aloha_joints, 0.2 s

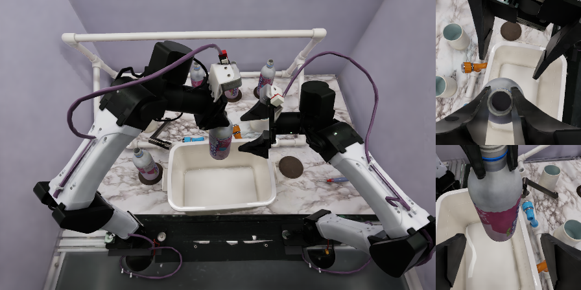R joints 24 65 66 -22 -56 -19, 227 -53 328, 12 97 -19, 99 -12 1, 92. L joints -43 89 117 -62 29 17, 229 -1 395, 21 -84 -49, -97 -24 1, 26. Camera -112 25 855, 49 -1 -87, -2 -100 0
[-0.753, 1.561, 2.046, -1.079, 0.511, 0.295, 0.28, 0.425, 1.142, 1.160, -0.379, -0.977, -0.332, 1.00]

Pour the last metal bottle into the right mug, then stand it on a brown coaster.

[-0.754, 1.553, 2.063, -1.080, 0.518, 0.299, 0.21, 0.474, 1.164, 1.186, -0.386, -0.976, -0.317, 1.00]
